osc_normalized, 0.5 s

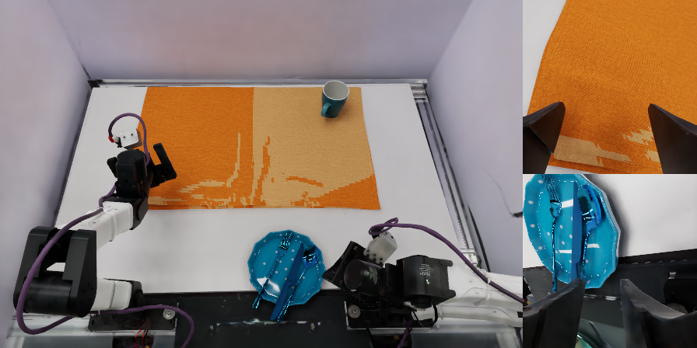R 66 -171 89, 50 33 -80, -30 -80 -52, 36. L 368 293 96, 87 11 -47, 23 -95 19, 85. Camera -168 11 964, 51 -1 -86, -1 -100 1

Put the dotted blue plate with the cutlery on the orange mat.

[-0.008, 0.004, -0.024, -0.004, 0.000, 0.003, 0.15, 0.000, 0.000, 0.000, 0.000, 0.000, 0.000, -1.00]
